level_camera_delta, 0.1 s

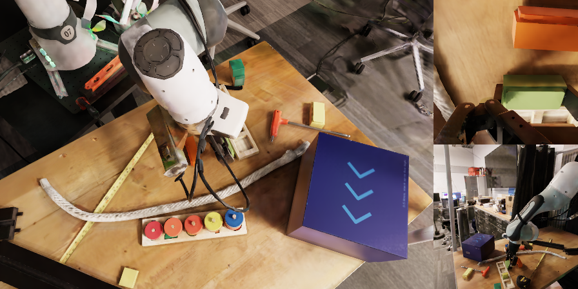R 12 588 295, 24 97 9, -35 1 94, 63. Camera 602, 0 89 45, 100 0 0

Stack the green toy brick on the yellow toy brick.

R508470504501503500459
